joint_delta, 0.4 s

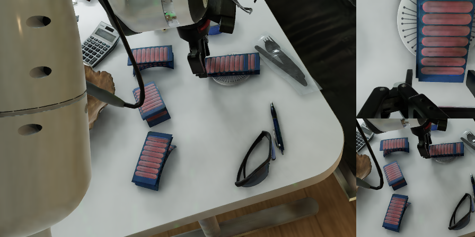R joints -10 38 11 -110 -10 149 -86, 619 18 28, 0 0 -100, -100 -6 0, 70. Camera -17 -219 717, 54 31 -78, 18 -95 -25

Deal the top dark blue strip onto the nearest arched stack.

R499497501499500498502474
